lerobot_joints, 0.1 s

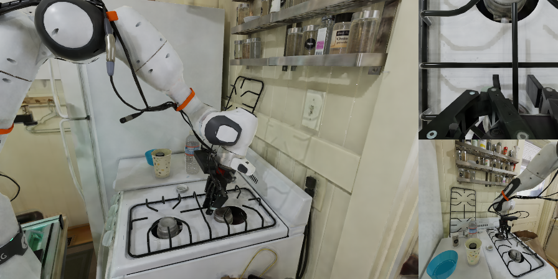R joints 3 32 -6 -106 5 116 5, 541 -13 47, -36 4 -93, 19 98 -3, 35. Camera 256 -550 508, 44 83 -34, 89 -46 2
{"j1.pos": 3.2, "j2.pos": 31.9, "j3.pos": -5.9, "j4.pos": -106.0, "j5.pos": 5.4, "j6.pos": 115.8, "j7.pos": 4.6, "grip.pos": 41}

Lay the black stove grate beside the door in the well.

{"j1.pos": 3.5, "j2.pos": 24.0, "j3.pos": -6.5, "j4.pos": -108.2, "j5.pos": 4.5, "j6.pos": 112.2, "j7.pos": 4.8, "grip.pos": 40}
